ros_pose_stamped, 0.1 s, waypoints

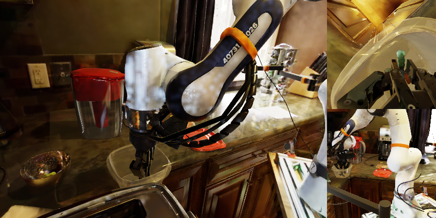R 520 222 36, 0 -1 -100, -8 100 -1, 21. Camera 345 594 409, 30 -88 -38, -94 -34 4
pose: {position: {x: 0.5199, y: 0.2222, z: 0.0358}, orientation: {x: -0.041, y: 0.999, z: -0.003, w: 0.000}}
gripper: {position: 0.0210}

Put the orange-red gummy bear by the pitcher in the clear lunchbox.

pose: {position: {x: 0.5189, y: 0.2215, z: 0.0362}, orientation: {x: -0.040, y: 0.999, z: -0.001, w: 0.000}}
gripper: {position: 0.0208}
